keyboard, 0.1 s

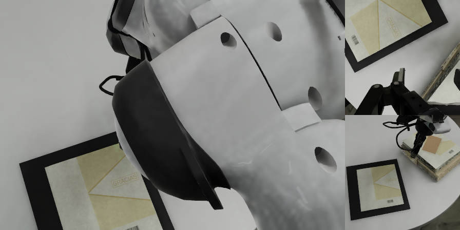R -3 897 587, -23 97 -10, 12 14 98, 70. Camera 1032, 0 84 55, 100 0 0

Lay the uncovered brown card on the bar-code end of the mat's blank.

> d8 r1 w11 i2 q9 l1 x1
